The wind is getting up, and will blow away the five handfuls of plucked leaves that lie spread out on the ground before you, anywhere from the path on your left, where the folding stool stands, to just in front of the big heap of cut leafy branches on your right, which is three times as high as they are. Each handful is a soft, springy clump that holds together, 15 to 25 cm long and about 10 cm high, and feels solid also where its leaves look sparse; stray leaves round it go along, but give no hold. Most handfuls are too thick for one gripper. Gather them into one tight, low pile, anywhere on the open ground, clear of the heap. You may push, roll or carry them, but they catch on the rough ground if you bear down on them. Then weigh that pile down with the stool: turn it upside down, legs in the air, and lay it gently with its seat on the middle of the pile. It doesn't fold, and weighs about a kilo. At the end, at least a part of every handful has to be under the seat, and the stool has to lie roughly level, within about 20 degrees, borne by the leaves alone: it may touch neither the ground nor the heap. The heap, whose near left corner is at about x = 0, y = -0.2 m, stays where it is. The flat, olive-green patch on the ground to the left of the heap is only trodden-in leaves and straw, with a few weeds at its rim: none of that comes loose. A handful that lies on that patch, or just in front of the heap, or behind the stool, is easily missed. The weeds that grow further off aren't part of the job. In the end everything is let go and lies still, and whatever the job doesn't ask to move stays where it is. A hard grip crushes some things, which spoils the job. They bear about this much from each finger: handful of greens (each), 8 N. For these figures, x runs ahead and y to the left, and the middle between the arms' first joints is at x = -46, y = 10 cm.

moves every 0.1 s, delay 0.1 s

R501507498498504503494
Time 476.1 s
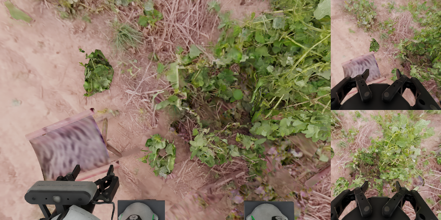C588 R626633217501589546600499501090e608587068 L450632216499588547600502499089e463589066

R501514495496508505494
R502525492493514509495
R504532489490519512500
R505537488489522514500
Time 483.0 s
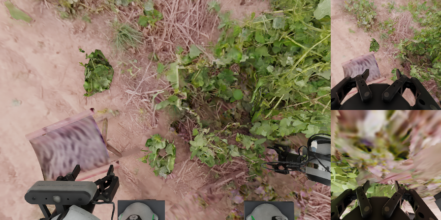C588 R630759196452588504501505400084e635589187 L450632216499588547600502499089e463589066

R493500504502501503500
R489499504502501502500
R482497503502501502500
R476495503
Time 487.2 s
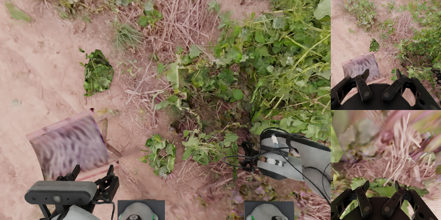C588 R590758198462593500498499400085e614587190 L450632216499588547600502499089e463589066

R426502492496495515500
R427502492496495515500
R427502492496495515500
R427502492496495515500
R427502492496495515500
R427502492497494515500
R427502492497494515500
R427502492497494515500
R500500500500500500500
hold
R503500500
hold
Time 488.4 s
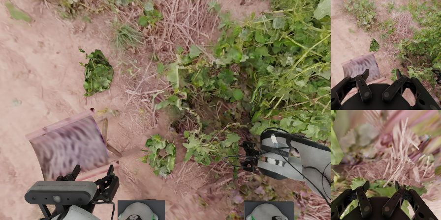C588 R591758198463593499498499400084e613587190 L450632216499588547600502499089e463589066

R498499501
R496498502
R496498502
R495498502
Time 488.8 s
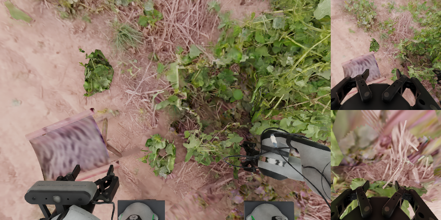C588 R592759198464593499498498400084e613588190 L450632216499588547600502499089e463589066

R495498502
R504487502
R514476502
R520460501
R524446500
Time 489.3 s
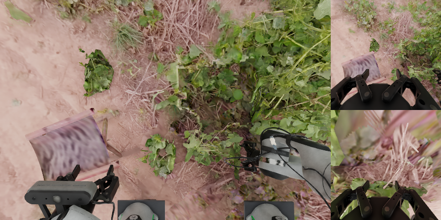C588 R593758198463593498500498400084e614586188 L450632216499588547600502499089e463589066

R523427499502502502500
R520413497502502501500
R513427494502502500500
R508424498502502500500
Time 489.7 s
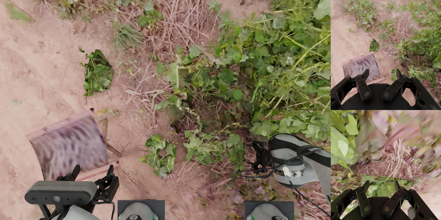C588 R599744201462592497500497400084e615574175 L450632216499588547600502499089e463589066

R505423503
R499424518504494500500
R494425531507487500500
R488432542509483499500
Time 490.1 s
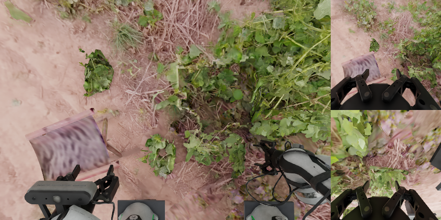C588 R598724205461592497504499400084e612563151 L450632216499588547600502499089e463589066

R484440550508481499500
R481446557508481499500
R478451561507480499500
R476454562506480499500
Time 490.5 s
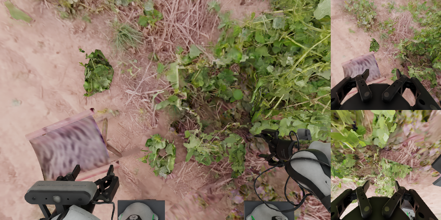C588 R593706219461592498525509404084e610560138 L450632216499588547600502499089e463589066

R475455563506480499500
R474458565505480499500
R474460567505479499500
R477468562505480499500
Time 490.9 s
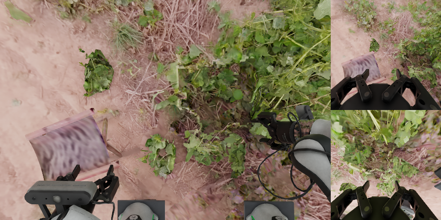C588 R585691237461592498545516412084e610561141 L450632216499588547600502499089e463589066

R480476556505481500500
R483481551504483500500
R488488539503487499500
R488489539503486499500
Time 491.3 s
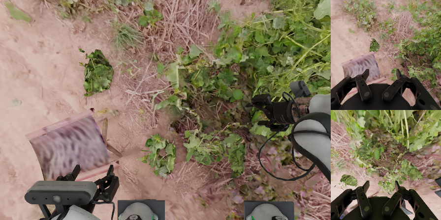C588 R578682252461592496560522423084e610563150 L450632216499588547600502499089e463589066

R486489541504484499500
R484487545505482499500
R482489549505482498500
R481493551506481498500
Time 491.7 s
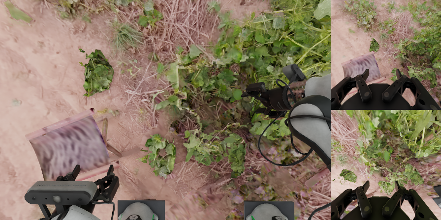C588 R573679262462592494571525434084e611565158 L450632216499588547600502499089e463589066

R481496549505482497500
R481502550506482496500
R481506550506482494500
R482508549506483493500
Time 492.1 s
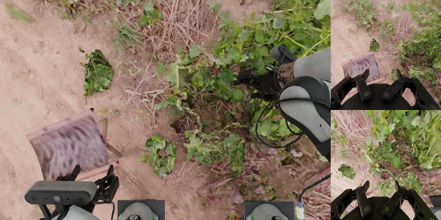C588 R567678275466594494582527449084e610570169 L450632216499588547600502499089e463589066

R481513548506484493500
R481517547506484492500
R483519545506484493500
R484524543506484493500
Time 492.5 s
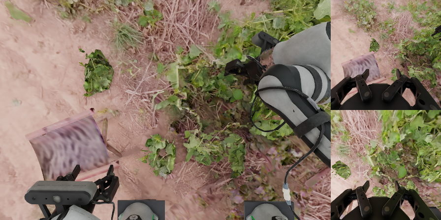C588 R561683286473596495591523465084e608578180 L450632216499588547600502499089e463589066

R486527542507484493500
R487530542507484492500
R491521535506489494500
R490522536507489494500
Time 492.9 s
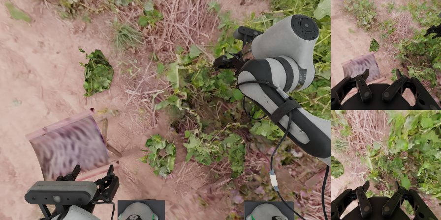C588 R555692294480598496597519482084e604587189 L450632216499588547600502499089e463589066

R490523537507488494500
R489527540509486493500
R491522536508489494500
R489525538508489494500
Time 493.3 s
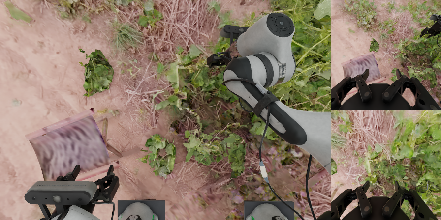C588 R552701301486599498599514495084e600596195 L450632216499588547600502499089e463589066

R489525538508489494500
R489523539508488495500
R490522537508489495500
R494514531507493496500
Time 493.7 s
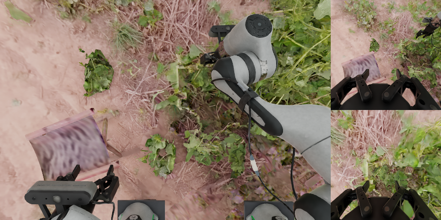C588 R548709307491600501599509507084e596605200 L450632216499588547600502499089e463589066

R496510528506494497500
R497506526506495497500
R498504524506495497500
R499504522505496497500
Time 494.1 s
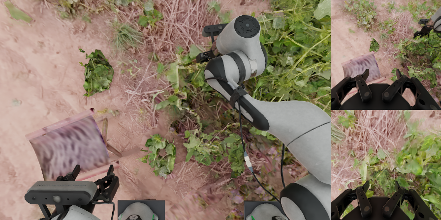C588 R546715312493600504599506514084e593613203 L450632216499588547600502499089e463589066

R499503520505496497500
R499503519504497497500
R500502518504497497500
R500502518504497497500
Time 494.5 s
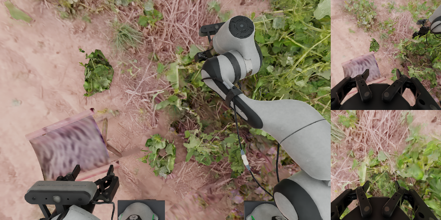C588 R544717315495600506598504518084e591617204 L450632216499588547600502499089e463589066

R501500516503498498500
R502498514503499498500
R504496512502499498500
R505495510
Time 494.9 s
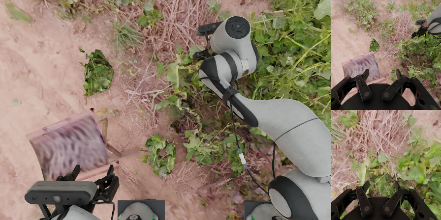C588 R543719316495600507598503520084e590620204 L450632216499588547600502499089e463589066

R505494509
R505494509
R504495507
R502497505
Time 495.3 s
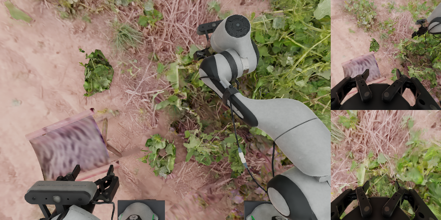C588 R544718318496600508598502521084e590621205 L450632216499588547600502499089e463589066

R501499502
hold
hold
hold
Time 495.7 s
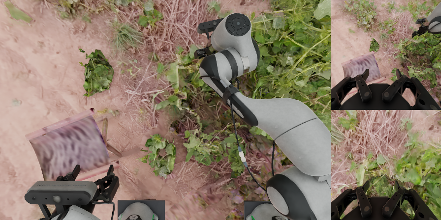C588 R544718319497600509598501521084e590622205 L450632216499588547600502499089e463589066

hold
hold
hold
R497511500502496499468
R495523500503490497468
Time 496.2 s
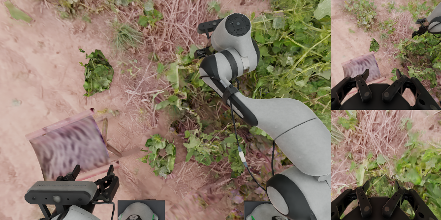C588 R545718319497600509598501521084e590623205 L450632216499588547600502499089e463589066

R492537501505484495468
R490548502506480494484
R491542503506483495500
R493541504506482494500
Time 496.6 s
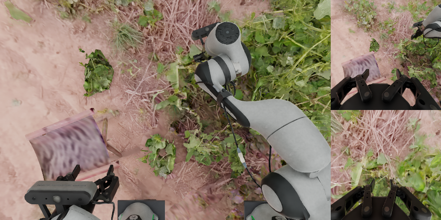C588 R542727318501599511594495534052e588626205 L450632216499588547600502499089e463589066

R495538506507480494500
R496532507507481495500
R496528507506485496500
R497526506504490497500
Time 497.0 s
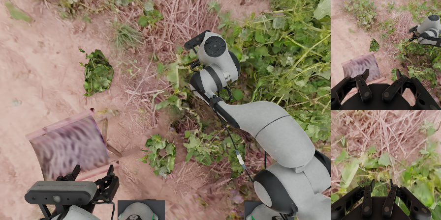C588 R540739318505598517586488549052e586633205 L450632216499588547600502499089e463589066

R498525507503494499500
R498521508503496500500
R499518509503497500500
R500513508503498500500
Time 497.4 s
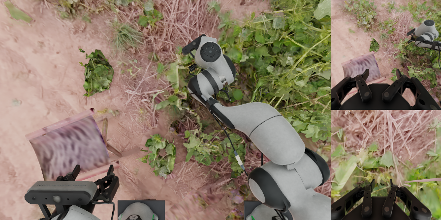C588 R540746318506598518583486554052e584638205 L450632216499588547600502499089e463589066

R500509507503498500500
R502505502
R505502498501498500500
R510501490497499498500
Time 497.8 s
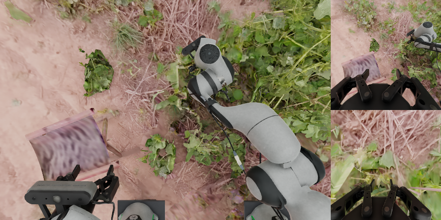C588 R540749318506598519583485554052e584641205 L450632216499588547600502499089e463589066

R514500483493500496500
R517499478490500495500
R518497476488500494500
R519496476488502495500
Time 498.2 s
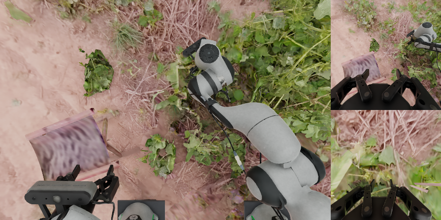C588 R543751315509599513583485554052e584641205 L450632216499588547600502499089e463589066

R519496478489504497500
R521496482490510500500
R525497483491516502500
R528497484490521502500
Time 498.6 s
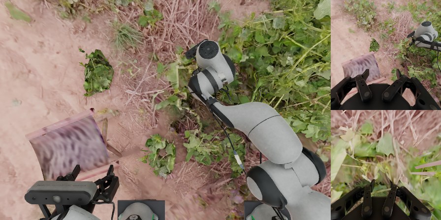C588 R548751310515599503585485551052e585640205 L450632216499588547600502499089e463589066

R530496483490523502500
R528496481490524502500
R526498479491524503500
R524499476489524503500
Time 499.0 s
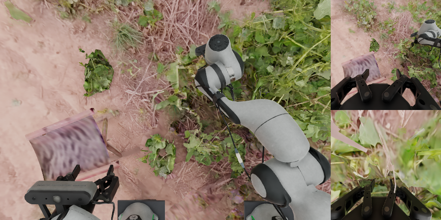C588 R557751306515599492594489533052e588640207 L450632216499588547600502499089e463589066

R524499472487523502500
R523499468485523502500
R520500467485522503500
R516501468486521504500
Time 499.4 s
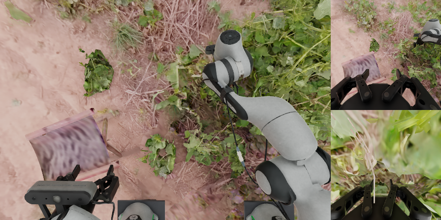C588 R565751299512597479599491512052e592640208 L450632216499588547600502499089e463589066

R514501468486520505500
R510501468488519505500
R508502468491517505500
R505502466494516505500
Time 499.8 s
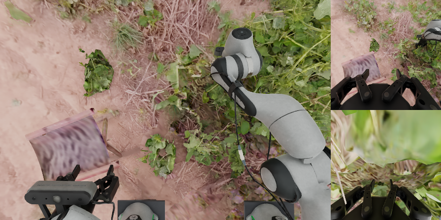C588 R570752293505594467600493495052e596639208 L450632216499588547600502499089e463589066

R503500462496516506500
R501497459497514506500
R500496456497512506500
R499495462497509505500
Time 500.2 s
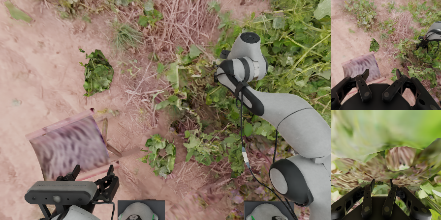C588 R572754287499594465598495482052e599633209 L450632216499588547600502499089e463589066

R498494465498508504500
R498494469498508504500
R498494472499508504500
R498494477499507505500
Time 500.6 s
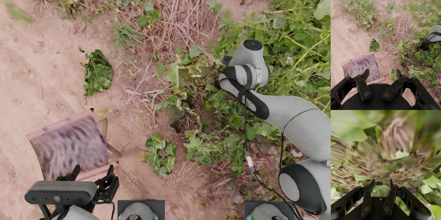C588 R572754280496593464597495478052e601625208 L450632216499588547600502499089e463589066

R499494479499507505500
R499493480499507505500
R498494480500507505500
R498494480500507504500
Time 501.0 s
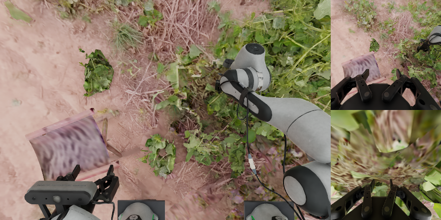C588 R572754277494593464597496475052e602621207 L450632216499588547600502499089e463589066

R498493481500507504500
R498493484500506504500
R498492486500505504500
R498493488500505504500
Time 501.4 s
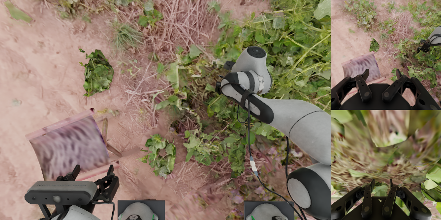C588 R572755275493593465596497473052e602619206 L450632216499588547600502499089e463589066

R498493489499505504500
R498494490499505503500
R498494490499505503500
R499495490499504503500
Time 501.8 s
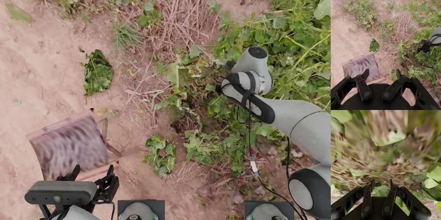C588 R572754275491593465596498471052e603617206 L450632216499588547600502499089e463589066

R500497489
R500500490
R500503492
R500504496
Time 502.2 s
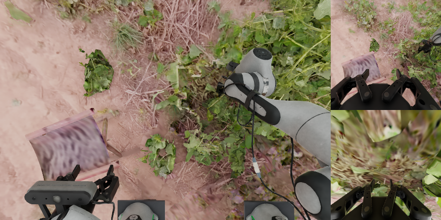C588 R572752273488593465595500468052e604615205 L450632216499588547600502499089e463589066

R500504499
R500503501
R500502502
R500502502
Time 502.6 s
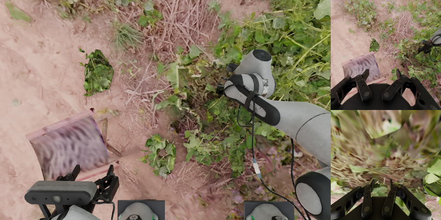C588 R572752272488593464595500468052e604614205 L450632216499588547600502499089e463589066

R500502502
R500502502
R500502502
R500502502
R500502502
R500502502
R500502502
R507501508499497494500
R514500515497494489500
R529500513495493485500
R540501511494493482500
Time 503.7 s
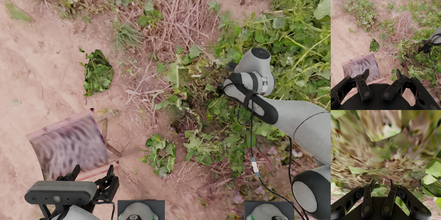C588 R573752273491592463595497470052e603616206 L450632216499588547600502499089e463589066

R549502505494494482500
R554502500494495482500
R545502491493498486500
R533501483491500488500
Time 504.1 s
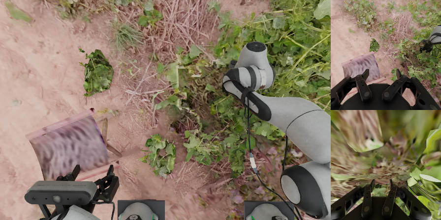C588 R585753274506590457596483477052e600622207 L450632216499588547600502499089e463589066

R517499477491502492500
R506498475492504493500
R497497477495506495500
R490496477497507496500
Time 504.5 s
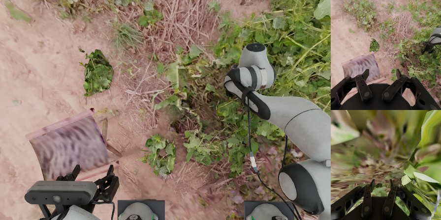C588 R589755268510586449594476477052e601624208 L450632216499588547600502499089e463589066

R485495476498509498500
R482493475499510500500
R487491480500508500500
R488489482501509501500
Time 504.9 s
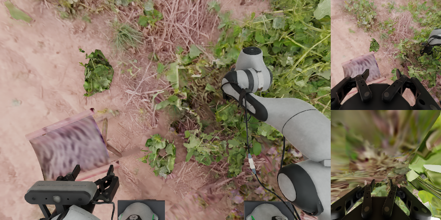C588 R585756263507584447593475472052e600623207 L450632216499588547600502499089e463589066

R489488483501509501500
R489489484501510501500
R492489486501508501500
R493490487501507501500
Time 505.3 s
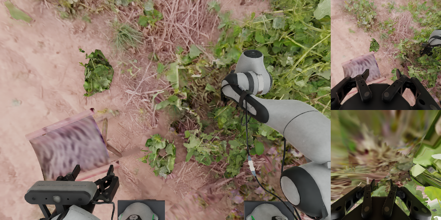C588 R582756260502585447591476466052e600620207 L450632216499588547600502499089e463589066

R493490487501507501500
R492490487501508501500
R492490487501508501500
R492490487501508501500
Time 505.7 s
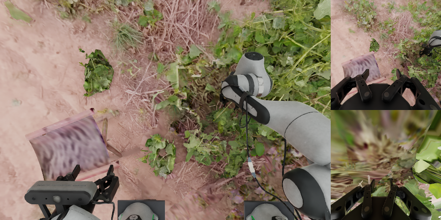C588 R580756258499585447590477462052e600618206 L450632216499588547600502499089e463589066

R495490488501507501500
R497490490500506501500
R499490492500504500500
R500490493500504500500
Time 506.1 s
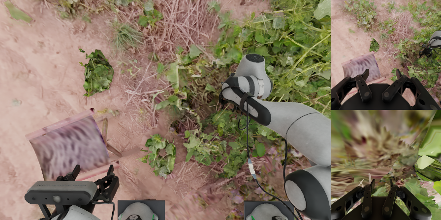C588 R578756257497585448589479459052e600617206 L450632216499588547600502499089e463589066

R500490493500504500500
R500490493500504500500
R500491493
R500493494
